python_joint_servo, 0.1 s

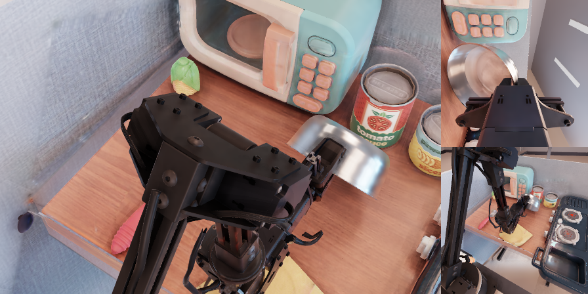R joints -3 36 48 0 -97 -89, 365 -19 99, 98 -5 21, -21 0 98, 11. Camera 1 -125 613, 49 32 -81, 55 -84 0
arm.servo_j([-0.057, 0.624, 0.836, -0.008, -1.702, -1.552])
arm.gripper.move(0.011)

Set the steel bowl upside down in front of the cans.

arm.servo_j([-0.062, 0.578, 0.900, -0.022, -1.532, -1.548])
arm.gripper.move(0.026)
